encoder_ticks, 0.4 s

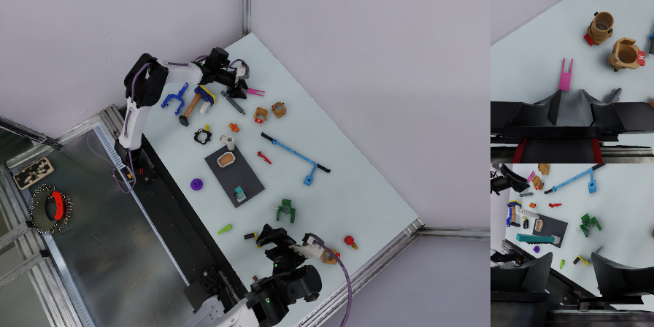R joints -10 65 53 -37 -38 -2, 283 -246 193, 61 52 -60, 30 -85 -43, 85. L joints 11 134 88 3 44 32, 559 307 19, 65 -59 -48, -66 -75 2, 43. Camera 217 -169 955, 15 21 -97, 81 -59 0
1934,2788,2651,1627,1613,2026,85,2170,3574,3046,2085,2547,2415,43

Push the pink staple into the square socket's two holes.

1934,2788,2651,1627,1613,2026,85,2167,3589,3059,2102,2519,2406,44
